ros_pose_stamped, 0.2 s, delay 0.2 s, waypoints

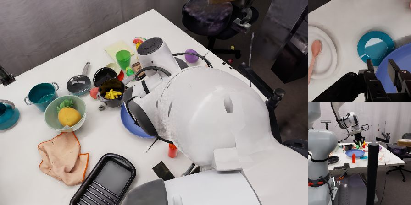R 417 -327 159, -17 -26 -95, 35 89 -31, 26. Camera 142 11 857, 43 -34 -83, -63 -78 -1
pose: {position: {x: 0.4172, y: -0.3266, z: 0.1587}, orientation: {x: -0.188, y: -0.969, z: 0.146, w: 0.060}}
gripper: {position: 0.0261}

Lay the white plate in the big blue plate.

pose: {position: {x: 0.4271, y: -0.3963, z: 0.1182}, orientation: {x: -0.210, y: -0.957, z: 0.189, w: 0.063}}
gripper: {position: 0.0263}
